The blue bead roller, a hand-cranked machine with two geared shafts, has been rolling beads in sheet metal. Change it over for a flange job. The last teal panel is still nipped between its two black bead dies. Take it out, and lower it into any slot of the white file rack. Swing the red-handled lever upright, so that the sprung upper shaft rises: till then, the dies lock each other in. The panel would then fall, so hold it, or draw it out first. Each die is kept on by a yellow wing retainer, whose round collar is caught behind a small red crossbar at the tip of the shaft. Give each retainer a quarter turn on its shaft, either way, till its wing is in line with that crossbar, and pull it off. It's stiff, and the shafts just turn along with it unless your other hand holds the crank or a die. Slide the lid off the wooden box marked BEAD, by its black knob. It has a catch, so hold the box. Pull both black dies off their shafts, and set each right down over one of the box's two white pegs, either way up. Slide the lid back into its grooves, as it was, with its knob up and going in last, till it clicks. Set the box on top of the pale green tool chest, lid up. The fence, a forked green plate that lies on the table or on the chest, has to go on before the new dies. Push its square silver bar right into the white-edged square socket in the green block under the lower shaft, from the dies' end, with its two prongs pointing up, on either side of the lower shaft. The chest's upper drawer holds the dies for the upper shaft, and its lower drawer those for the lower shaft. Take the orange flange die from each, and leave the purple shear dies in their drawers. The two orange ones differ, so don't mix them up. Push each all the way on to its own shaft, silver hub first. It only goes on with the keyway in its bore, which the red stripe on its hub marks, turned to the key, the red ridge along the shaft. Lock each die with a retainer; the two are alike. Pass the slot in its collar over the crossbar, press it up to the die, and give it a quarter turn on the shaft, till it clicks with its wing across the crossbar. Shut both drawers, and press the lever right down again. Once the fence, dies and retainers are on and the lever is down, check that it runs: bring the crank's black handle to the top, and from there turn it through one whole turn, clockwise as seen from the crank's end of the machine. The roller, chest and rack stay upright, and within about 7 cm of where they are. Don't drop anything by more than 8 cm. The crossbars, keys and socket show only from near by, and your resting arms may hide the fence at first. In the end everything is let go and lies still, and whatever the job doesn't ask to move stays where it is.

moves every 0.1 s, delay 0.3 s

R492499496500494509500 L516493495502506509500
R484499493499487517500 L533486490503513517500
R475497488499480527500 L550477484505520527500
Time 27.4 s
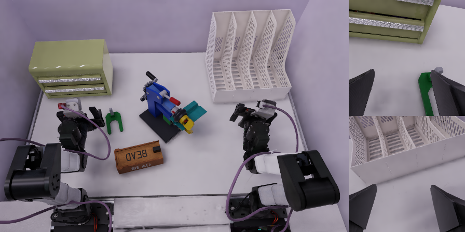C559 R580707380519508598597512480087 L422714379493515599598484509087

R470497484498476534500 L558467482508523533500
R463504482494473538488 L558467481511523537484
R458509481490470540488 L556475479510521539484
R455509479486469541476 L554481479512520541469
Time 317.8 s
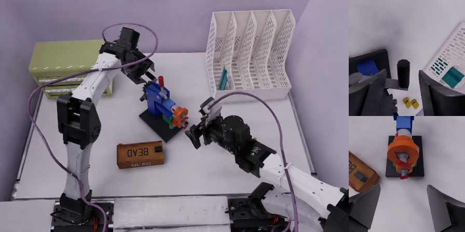C559 R523694353435533568572499569076 L479700414521585548561450562050

L500498501
L500497501
L500498500
L500498500
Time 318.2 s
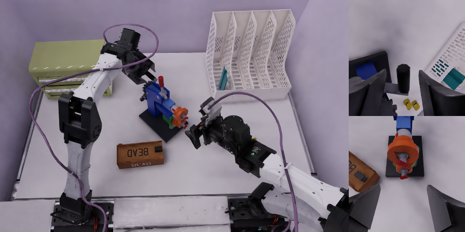C559 R523694353435533568572499569076 L480702415521585548562450561050

L500498500
L500498500
L500498500
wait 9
R514506502492504494500 L500498500500499499484
R527512503484508488500 L500498500500499499484
R542520504475513482500 L500498500500499499472
R553534502467516476500 L500499500500499499482
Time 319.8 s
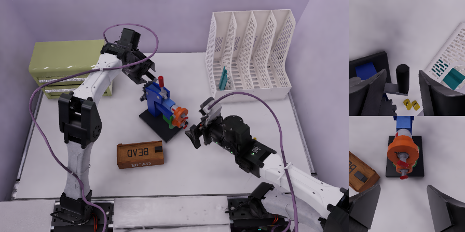C559 R523694353435533568572499569076 L480702415521585548562450561048

R558550497458517473480 L500498500500499499476
R561557492452517472480 L499499499499499500487
R562555488450517474474 L499500499499499500483
R561551484450517476487 L499500499499500500483
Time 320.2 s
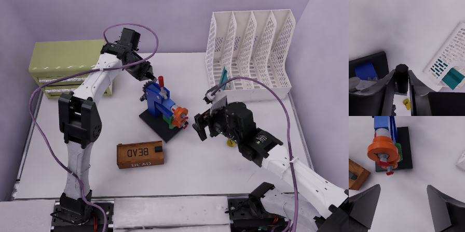C559 R531691358448549569580500561073 L480701415521585549562450561019

R557545481449516478491 L499500499499500500483
R552539479449515480500
R547532479449514482500
R543528477449514483500
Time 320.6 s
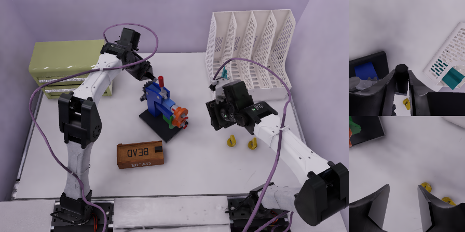C559 R547702362475583550590501544046 L480701415521585549561450561019

R536526472453512486500
R531525468457510487500
R524524464463507490500
R518521466470505492500
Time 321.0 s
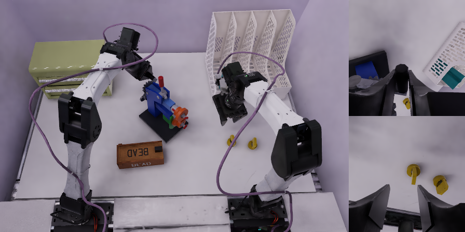C559 R558711366494599515596502530045 L480701415521585548562450561019

R513514470477503494500
R511508473482503495500
R510502477486503496500
R509500479488503496500
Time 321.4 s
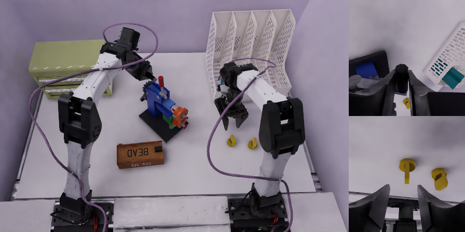C559 R562720364501599489597501525045 L480701415521585548562450561019

R509500480488503496500
R509500480488503496500
R509500480488503497500
R509500479488503497500
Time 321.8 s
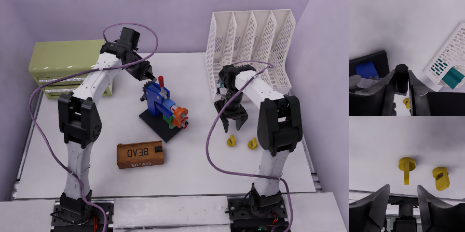C559 R563721362503599485597501525045 L480701415521585548562450561019

R508499480489503497500
R506498484492502498500
R504498488494501498500
R502498492496500499500
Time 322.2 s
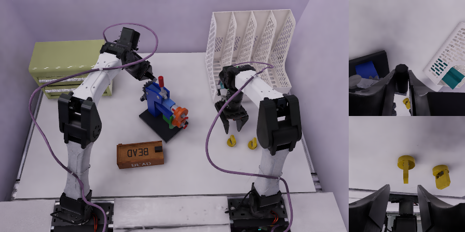C559 R564722361504598481597501523045 L480701415521585548562450561019

R502500495
R501500498
hold
hold
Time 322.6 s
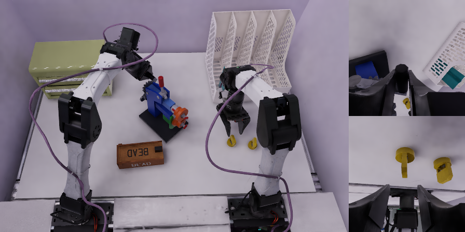C559 R565721358505597475598501522045 L480701415521585548562450561019

hold
R501507498498500499500
R502513495495499498500
R502519492492499498500
R503523490491499497500
R502523493494499498500
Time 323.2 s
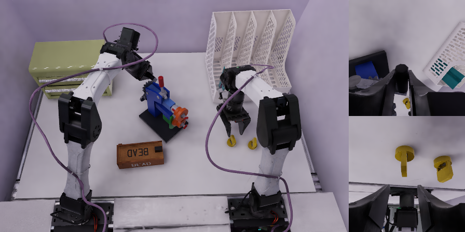C559 R565721357505596474598500522045 L480701415521585548561450561019

R501522497
R499517502
R498513505504500501500
R498509506504500501500
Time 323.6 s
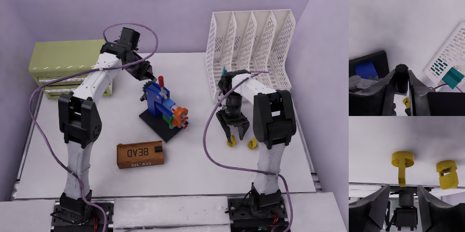C559 R566727353508593464598500522045 L480701415522585548561450561019

R498506505503500501500
R498503504
R499503504
R499503504
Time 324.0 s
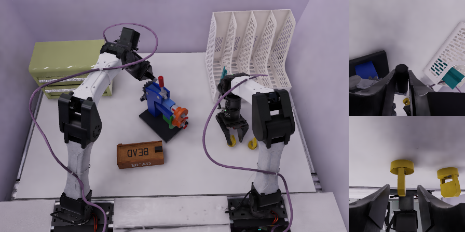C559 R566730353509593464598500522045 L480701415522585548561450561019

R498503504
R499502503
R499502502
hold
hold
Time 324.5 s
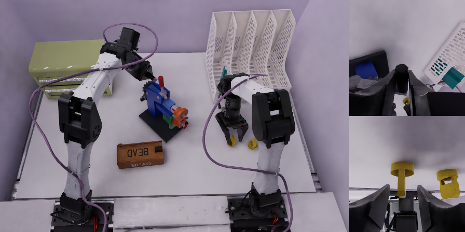C559 R566731354508593465598500522045 L480701415522585548561450561019

hold
hold
R500500499500500500485
R500499499500500500485
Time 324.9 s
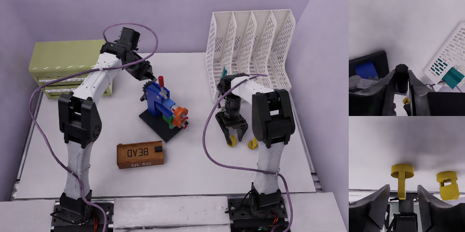C559 R566731355508594466598500522045 L480701415522585548561450561019

R500499499500500500489
hold
hold
hold
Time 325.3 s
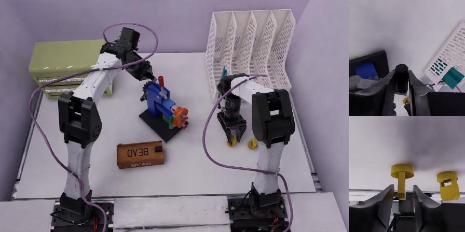C559 R566732354508594466598500522031 L480701415522585548561450561019

R499499500500500500485
R499499500500500500485
R499499500500500500489
hold
hold
